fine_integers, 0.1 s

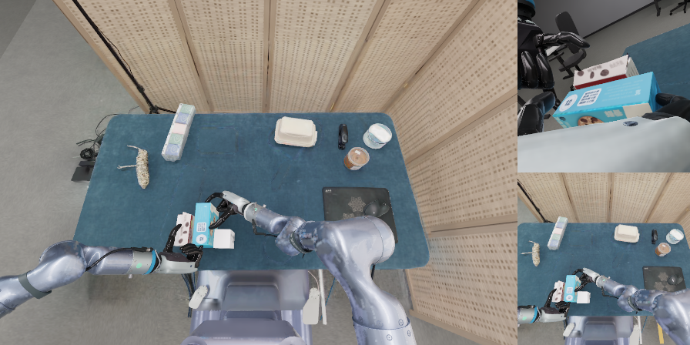R 351 129 163, -44 89 -14, 81 33 -48, 100, tips -1 71 139, -8 158 142, -18 87 88, -34 86 78, -50 86 70. L 280 180 172, 82 -9 -57, -52 -53 -67, 95, tips -8 75 135, 0 156 141, 15 84 91, 30 86 77, 46 87 67. Camera 235 -35 856, 36 0 -93, 1 -100 0
35101,12923,16296,-12543,-11888,-4469,10000,-77,7145,13858,-765,15763,14226,-1764,8737,8784,-3353,8618,7788,-5047,8562,7014,27988,18001,17218,-21554,12536,-11913,9520,-780,7511,13493,29,15599,14067,1516,8430,9111,2956,8554,7749,4611,8733,6708

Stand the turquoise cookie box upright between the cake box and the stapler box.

33865,13013,14946,-12513,-11889,-4239,10000,-74,7146,13858,-766,15754,14228,-1764,8736,8784,-3352,8618,7787,-5047,8562,7014,28757,18077,16560,-21407,12208,-12079,9896,-780,7529,13483,39,15552,14079,1515,8430,9111,2956,8554,7749,4611,8733,6707
